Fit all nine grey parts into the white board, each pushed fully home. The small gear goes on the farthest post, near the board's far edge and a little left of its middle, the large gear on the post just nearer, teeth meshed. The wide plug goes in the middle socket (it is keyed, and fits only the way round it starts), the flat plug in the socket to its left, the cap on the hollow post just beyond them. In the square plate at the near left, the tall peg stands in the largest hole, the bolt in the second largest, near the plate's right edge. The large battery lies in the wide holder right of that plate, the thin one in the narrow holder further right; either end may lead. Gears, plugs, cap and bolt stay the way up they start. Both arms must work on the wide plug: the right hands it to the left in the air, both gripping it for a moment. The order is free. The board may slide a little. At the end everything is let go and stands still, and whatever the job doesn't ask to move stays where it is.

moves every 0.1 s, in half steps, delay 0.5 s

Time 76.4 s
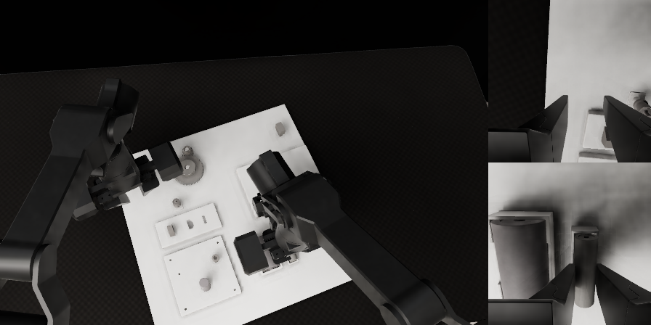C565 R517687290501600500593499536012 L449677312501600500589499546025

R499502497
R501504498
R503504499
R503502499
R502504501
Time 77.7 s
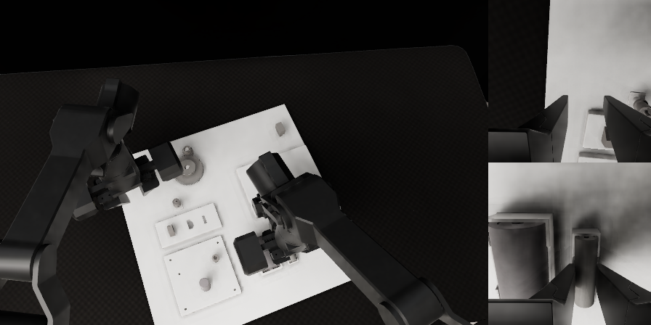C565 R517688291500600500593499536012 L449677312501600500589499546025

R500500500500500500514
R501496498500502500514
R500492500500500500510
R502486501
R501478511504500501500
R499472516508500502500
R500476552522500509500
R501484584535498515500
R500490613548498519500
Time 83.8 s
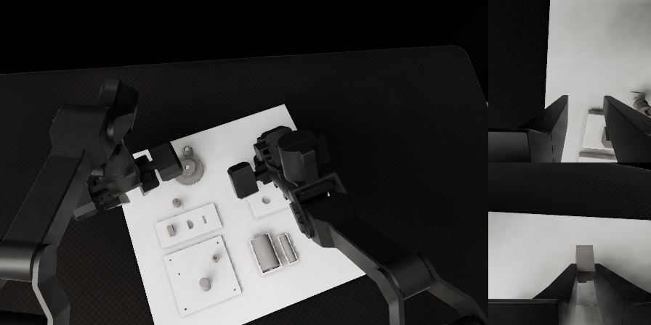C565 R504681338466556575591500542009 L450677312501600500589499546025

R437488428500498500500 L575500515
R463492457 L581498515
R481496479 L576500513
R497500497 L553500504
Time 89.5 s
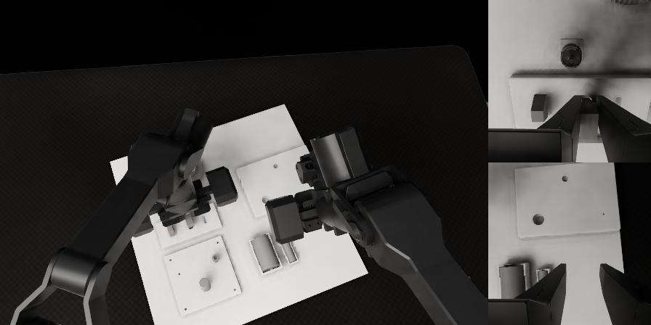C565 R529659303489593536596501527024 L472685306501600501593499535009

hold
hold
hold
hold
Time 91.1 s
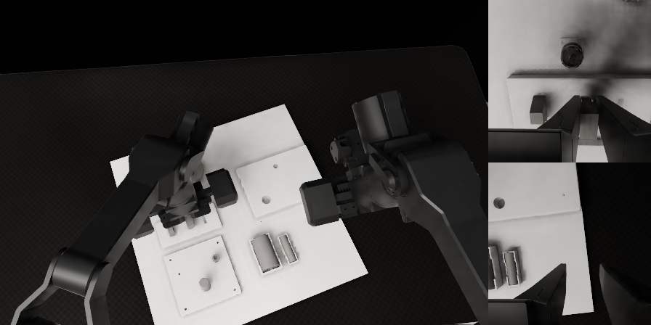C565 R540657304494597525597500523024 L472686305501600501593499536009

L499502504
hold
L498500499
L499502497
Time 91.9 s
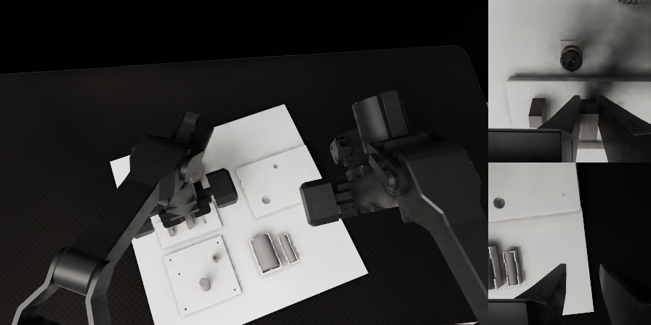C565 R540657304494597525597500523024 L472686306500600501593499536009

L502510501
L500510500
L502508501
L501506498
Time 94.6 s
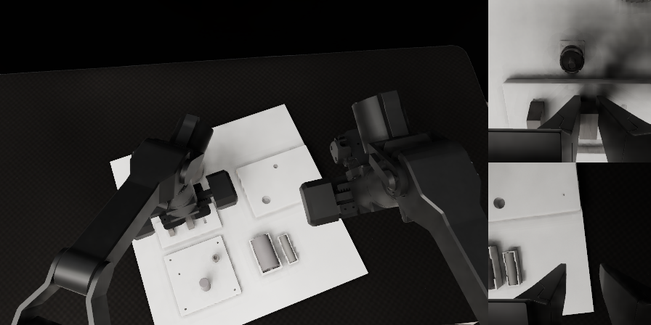C565 R540657304494597525597500523024 L472688306501600502593499536011

L501466498504502501500
L499478496506506500500
L497470482517518499500
L498458474527530500500
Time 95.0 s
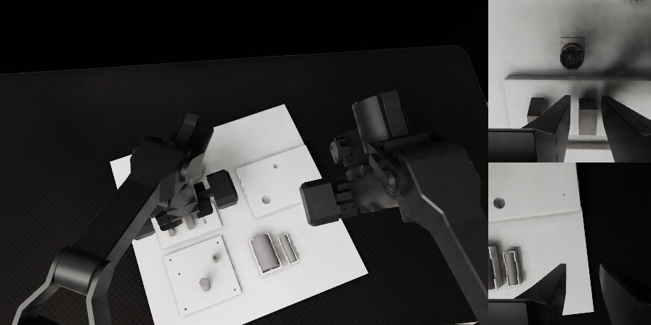C565 R540657304494597525597500523024 L472686305501600501593499536022

L498444468539538502500
L499438462544544501500
L498434460546546500500
L498434460546546500500
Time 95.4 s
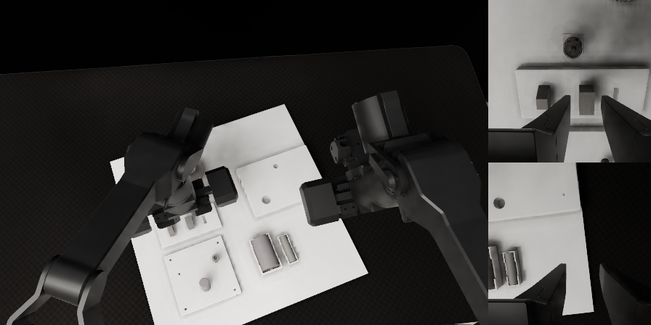C565 R540657304494597525597500523024 L471681304501600504594498533022

L498436460546544500500
L500434458546544500500
L501444465537538501500
L500456473529530501500
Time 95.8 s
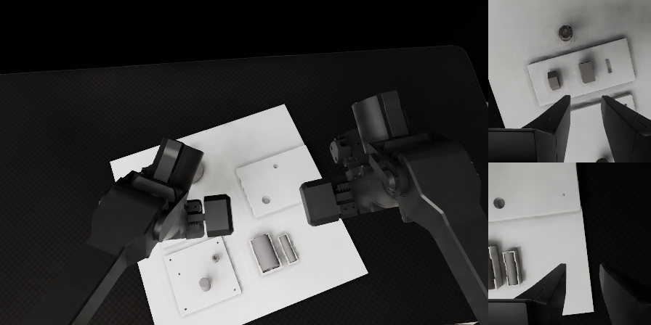C565 R540657304494597525597500523024 L471670297506595529600493505022

L498476485515516500500
L500488494506506500500
L501494498
L501496498
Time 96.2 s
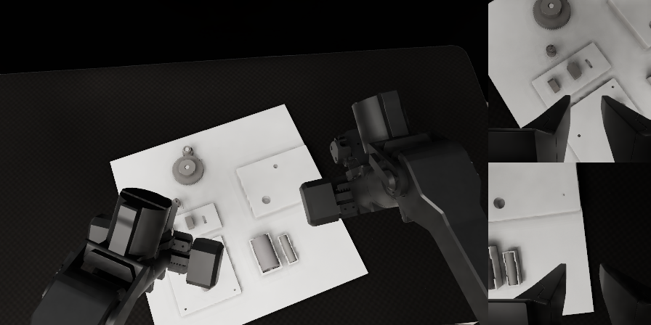C565 R540657304494597525597500523024 L471657289519582554596496472022

hold
hold
hold
hold
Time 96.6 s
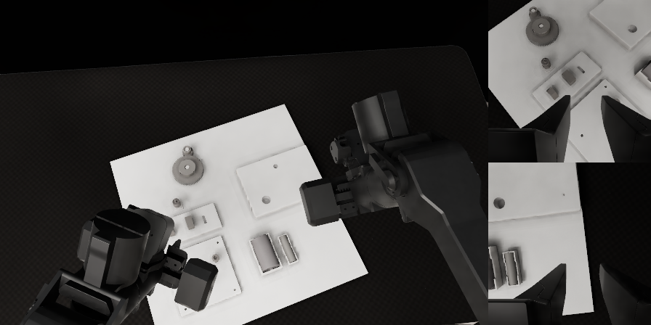C565 R540657304494597525597500523024 L471653286525577559592499462022

hold
hold
hold
hold
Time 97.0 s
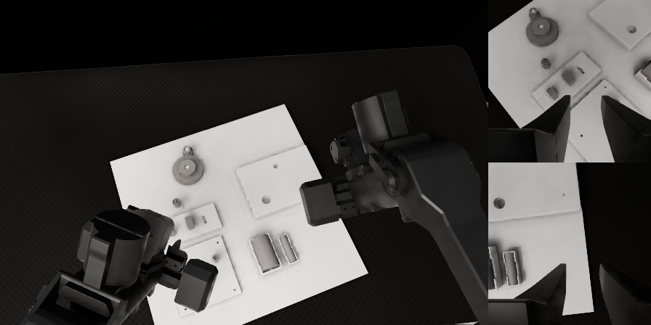C565 R540657304494597525597500523024 L471653286525577559592499462022

hold
hold
hold
hold
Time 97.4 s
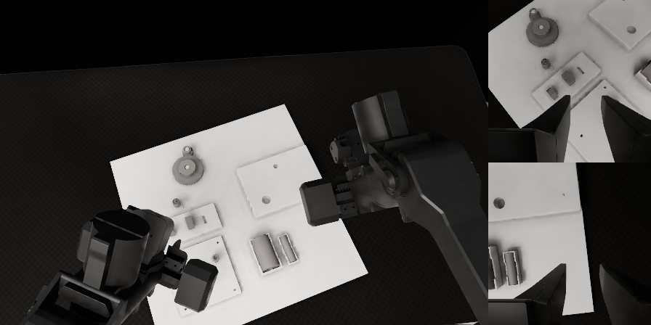C565 R540657304494597525597500523024 L471653286525577559592499462022

hold
hold
hold
hold
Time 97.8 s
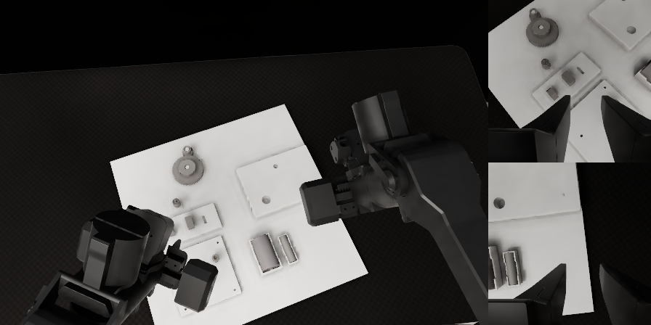C565 R540657304494597525597500523024 L471653286525577559592499462022

done
